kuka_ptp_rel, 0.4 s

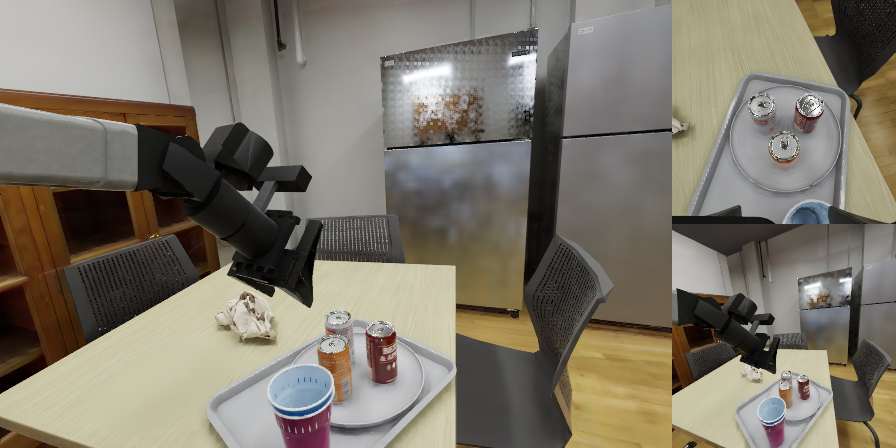R joints -23 90 78 -33 0 0, 383 -161 246, 66 -27 -70, -38 -92 0, 74. Camera -31 -349 452, 94 24 -23, 23 -97 -8

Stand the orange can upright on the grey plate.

PTP_REL {A1 0.09, A2 -0.06, A3 -0.02, A4 0.00, A5 0.06, A6 0.06}
